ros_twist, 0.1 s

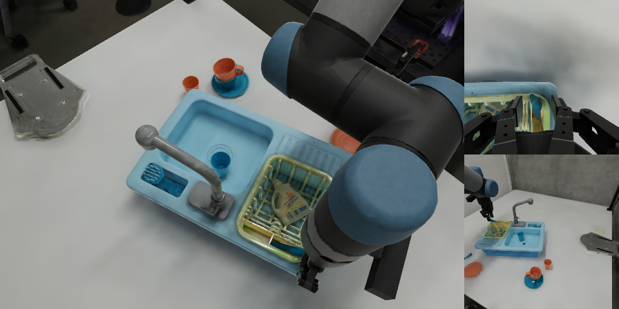R 648 216 147, 1 0 -100, 93 36 1, 37. Camera 795 203 685, -29 -34 -89, -74 67 -2

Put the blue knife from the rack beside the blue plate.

twist: {linear: {x: 0.001, y: 0.000, z: -0.011}, angular: {x: 0.00, y: 0.00, z: 0.00}}
gripper: {position: 0.037}
